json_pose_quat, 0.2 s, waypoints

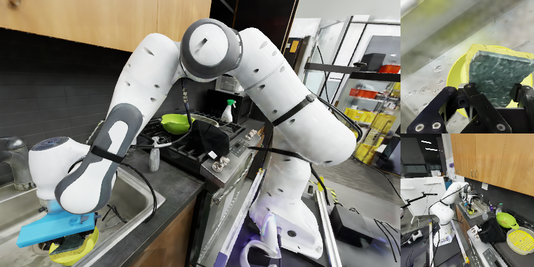R 502 367 59, -2 0 -100, 59 80 -1, 48. Camera 64 504 607, 41 -83 -37, -86 -49 14
{"arm": {"position": [0.502, 0.367, 0.059], "rotation": [0.010, -0.313, -0.950, 0.004], "gripper": 0.048}}

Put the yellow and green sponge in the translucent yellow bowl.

{"arm": {"position": [0.506, 0.369, 0.048], "rotation": [-0.001, -0.309, -0.951, -0.003], "gripper": 0.037}}
